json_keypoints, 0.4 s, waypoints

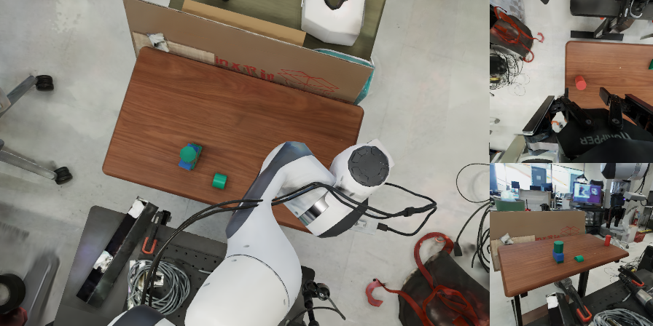R 549 -225 118, -1 -1 -100, -10 99 -1, 70. Camera 403 -56 1267, 11 3 -99, 31 -95 1
{"arm": {"points": [550.4, -224.4, 238.4, 553.5, -269.9, 118.6, 544.5, -180.4, 118.1]}}

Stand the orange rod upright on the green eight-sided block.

{"arm": {"points": [559.0, -228.3, 230.2, 564.5, -272.9, 110.2, 555.0, -183.6, 110.2]}}
